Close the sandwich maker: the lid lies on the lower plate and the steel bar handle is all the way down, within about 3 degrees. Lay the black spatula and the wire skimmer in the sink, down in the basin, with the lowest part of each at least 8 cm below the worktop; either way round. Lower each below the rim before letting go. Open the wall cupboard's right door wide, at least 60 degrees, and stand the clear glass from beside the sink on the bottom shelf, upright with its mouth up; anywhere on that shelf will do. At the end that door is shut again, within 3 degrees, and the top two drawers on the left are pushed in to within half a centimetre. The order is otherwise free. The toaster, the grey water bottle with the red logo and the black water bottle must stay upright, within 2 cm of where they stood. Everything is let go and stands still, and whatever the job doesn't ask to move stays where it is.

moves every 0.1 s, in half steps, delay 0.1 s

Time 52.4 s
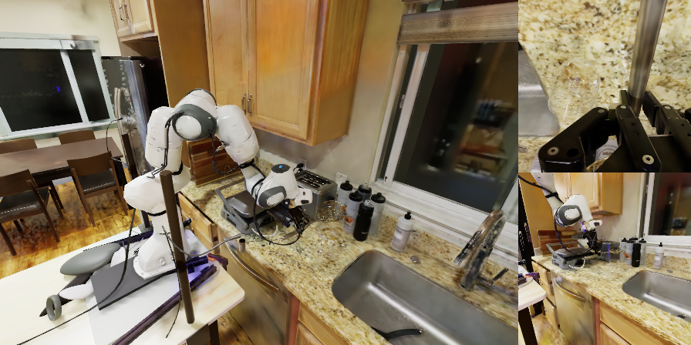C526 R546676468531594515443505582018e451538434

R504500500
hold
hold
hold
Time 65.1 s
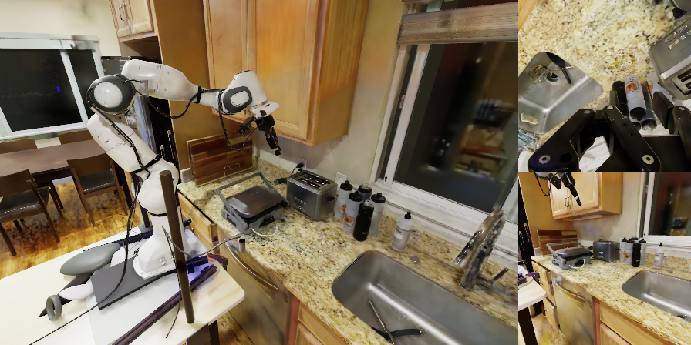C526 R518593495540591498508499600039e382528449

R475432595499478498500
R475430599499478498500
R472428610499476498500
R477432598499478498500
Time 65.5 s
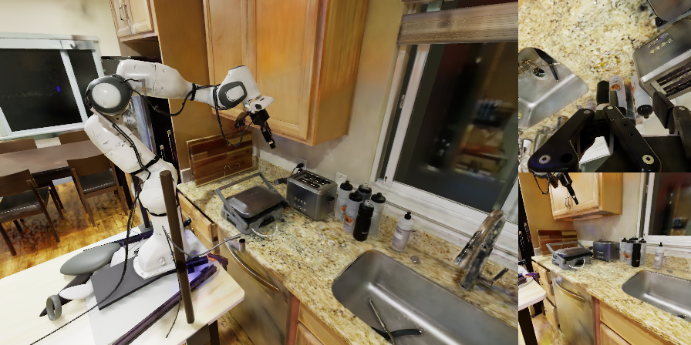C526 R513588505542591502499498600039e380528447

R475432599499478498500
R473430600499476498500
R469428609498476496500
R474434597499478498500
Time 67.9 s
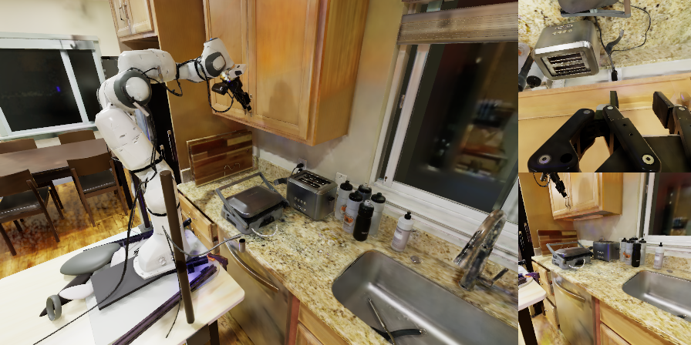C526 R482560567541588526448499586039e390526451

R478436591499482498500
R484440581499484498500
R486444576501486497500
R489446568501486497500
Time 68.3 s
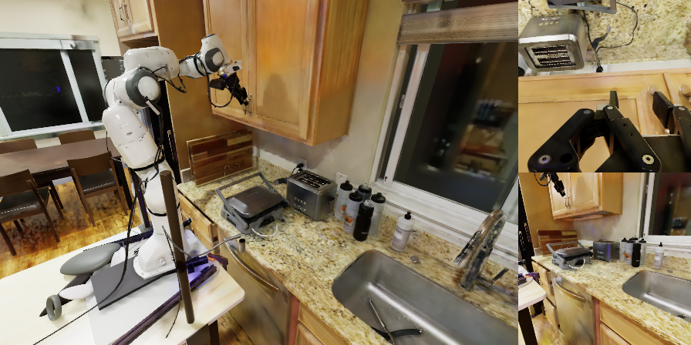C526 R478556576539587529442500581039e395525454

R490450561501488497500
R493452553502490499500
R494452547500492500500
R495454545500492500500
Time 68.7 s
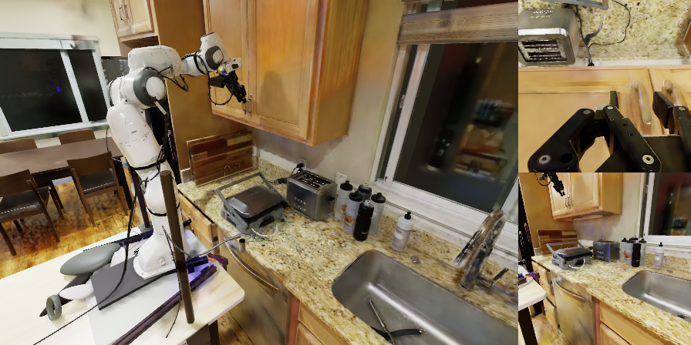C526 R476554581538587530438500579039e398525456

R497454544501494497500
R497456544501494497500
R498458541501494497500
R499460534
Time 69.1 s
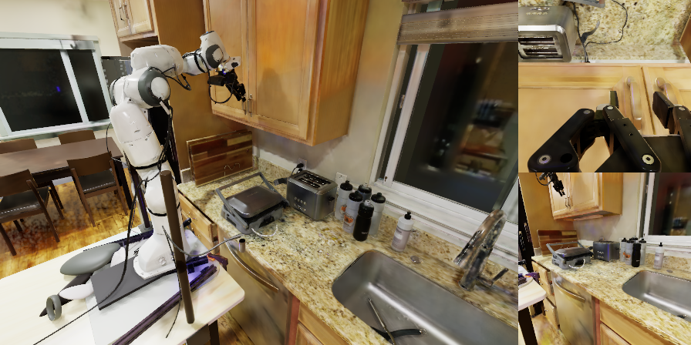C526 R474553584538587531436501577039e400525457

R503460530
R503462525
R505462524
R503464525
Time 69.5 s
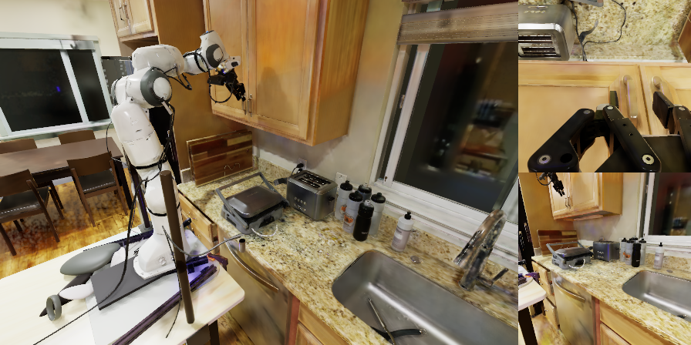C526 R474552585538587531435501576039e401525458

R503464523
R503462525
R504462522507500501500
R503462516507502501500
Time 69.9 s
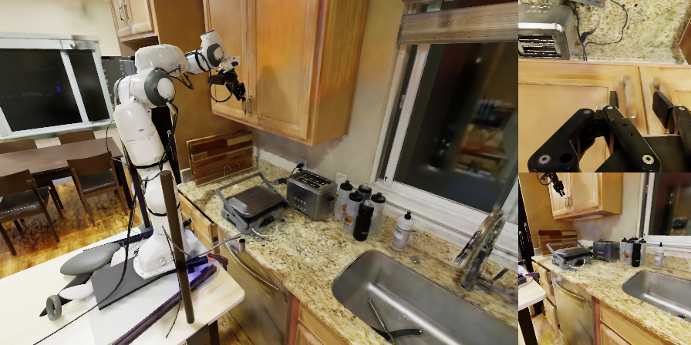C526 R474552586538588530434503575039e403525459

R501466511506502499500
R498476505
R496486502
R496496497
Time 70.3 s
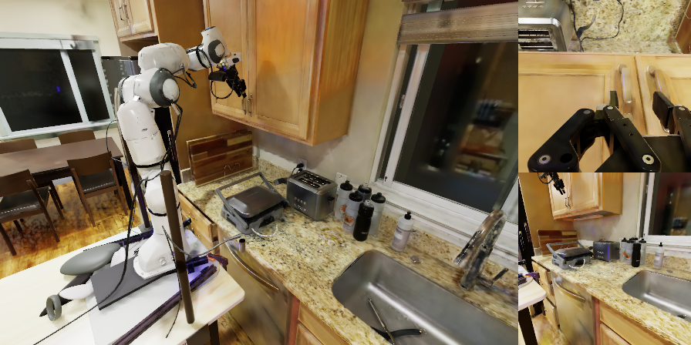C526 R475548588538587532435500576039e406525460

R498502496
R500504496
R500504496
R500504496
R500504496
R500504496
R500504496
R500502496
hold
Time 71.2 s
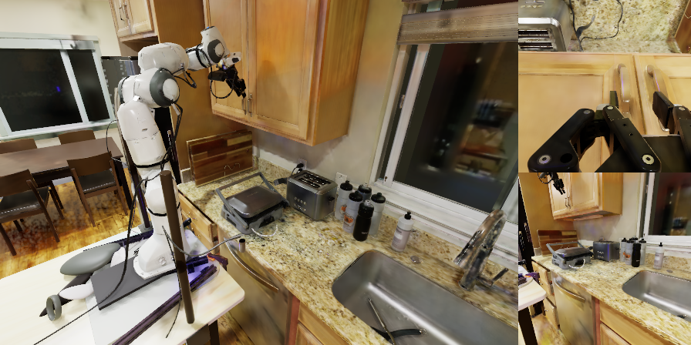C526 R475548588537587532435500576039e406525460

hold
hold
hold
hold
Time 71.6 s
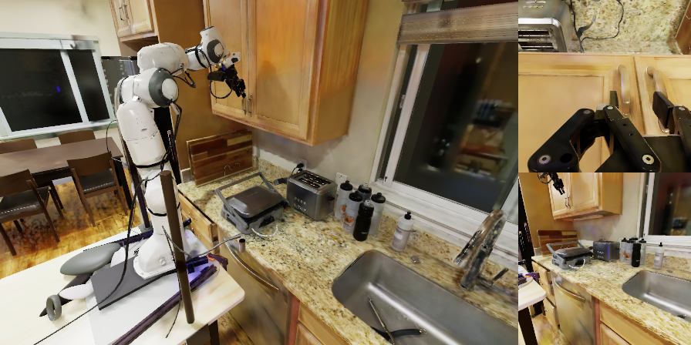C526 R474548588538587532435501576039e405525460

R504500500
R504500500
R504500500
hold
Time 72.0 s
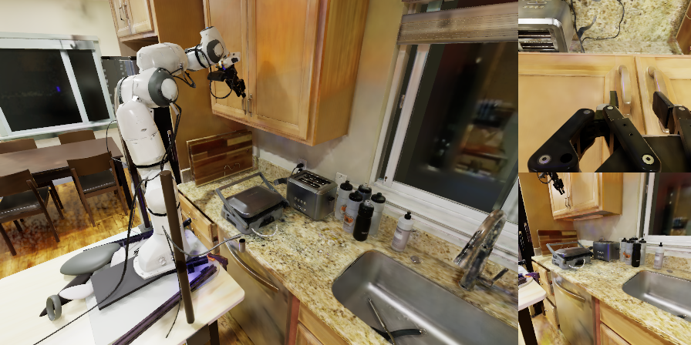C526 R474548588538587531435501576039e405525460

hold
hold
hold
R510520511
R518540518
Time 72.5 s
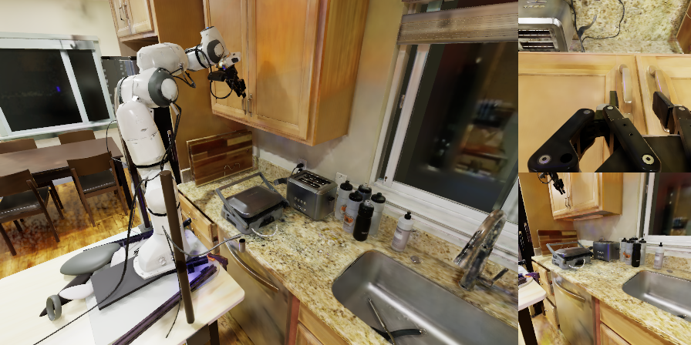C526 R475548588538587532435501576039e405525460

R527560523
R531570527
R533572531
R531568532
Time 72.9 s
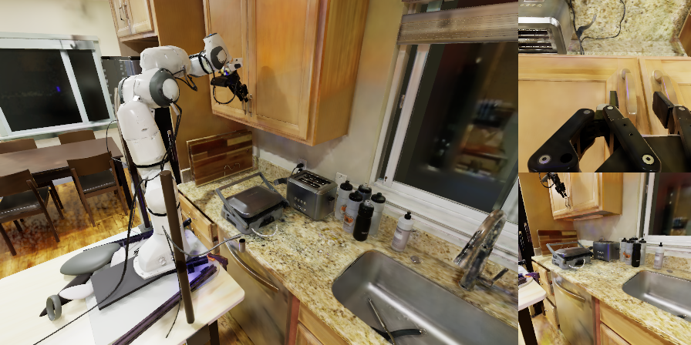C526 R478555590538587532435501576039e406525461

R526554530
R518540527
R509526522
R503516519
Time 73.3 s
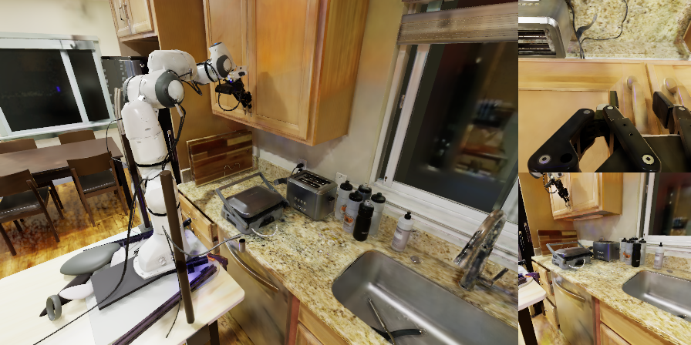C526 R482563592538587532435501576039e409525462

R499508516501500502461
R496504515500500500461
R496504515500500500463
R496504515500500500472
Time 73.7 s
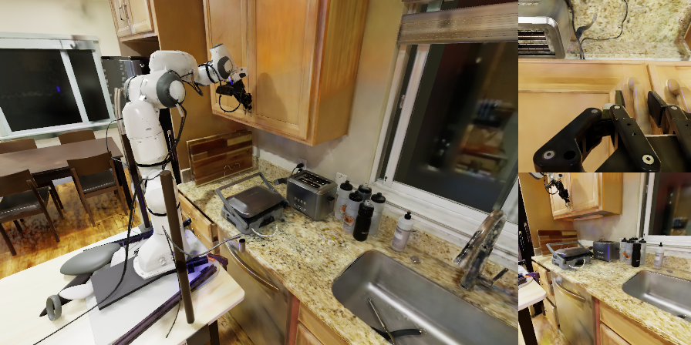C526 R482564593538587532435500576023e410526462

R502504508500500500481
R505504506498500501485
R504504505498500501485
R504504505498500501485
R504504505
R504504505
R504504505
R504504505
R494504492498494501490
R481504480498490501490
R463504456498482501490
R443504434498472501490
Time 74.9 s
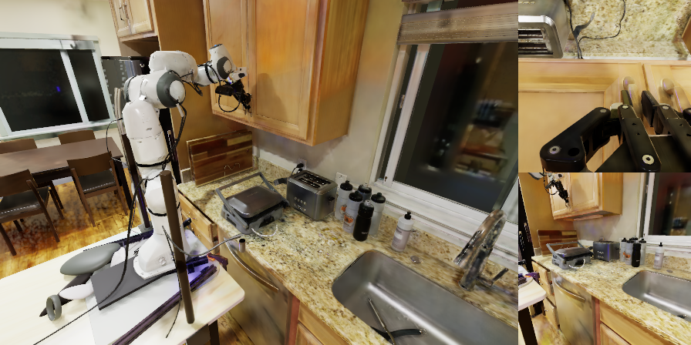C526 R481564593538586533434500575014e409525462

R437504426498472501490
R433504413499470498490
R431504405499470498490
R430504398501468497490
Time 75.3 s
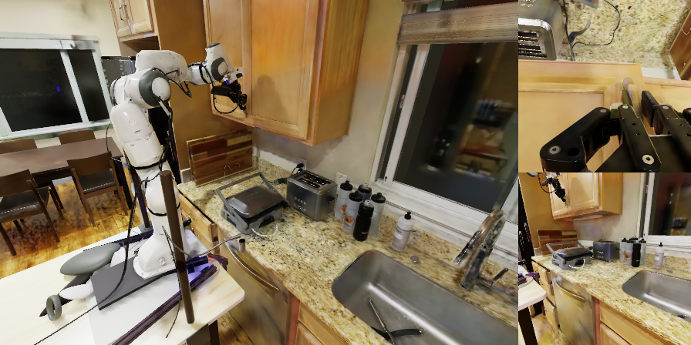C526 R475564586533587537426500567014e400525455

R444504414502474499490
R448504412502474499490
R450504408502472499490
R449504400502470499490
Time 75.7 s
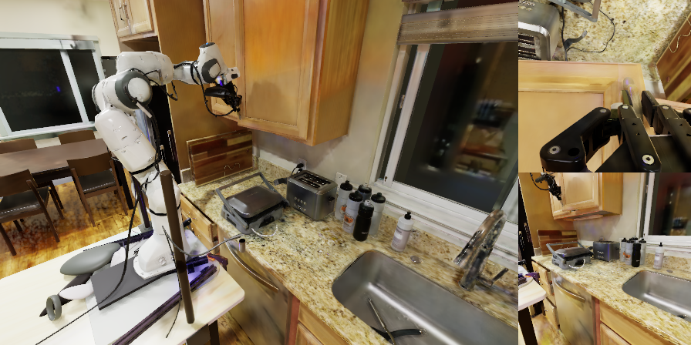C526 R467565575528587540418500557014e389526446

R458504414502474499490
R459504409502474499490
R460502401500472500490
R460502392501468502490
